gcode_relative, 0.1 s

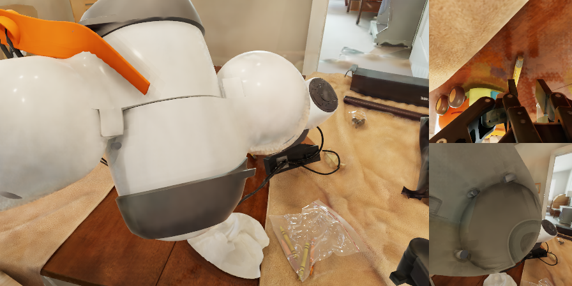R 688 -125 29, 35 55 -76, -83 55 3, 28. Camera -34 -444 595, 70 41 -58, 51 -86 0

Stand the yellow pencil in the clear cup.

G91 G1 X0.6 Y0.6 Z-2.2 A-0.1 B0.2 C-0.3 S28.1
